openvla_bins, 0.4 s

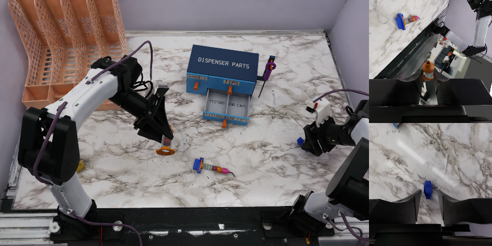R 398 55 968, -43 -5 90, 76 -56 33, 50. L -49 32 811, 81 53 27, 55 -50 -67, 28. Camera 917, 1 -50 -87

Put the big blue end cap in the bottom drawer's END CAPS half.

128 131 135 128 128 128 140 128 128 128 128 128 128 0
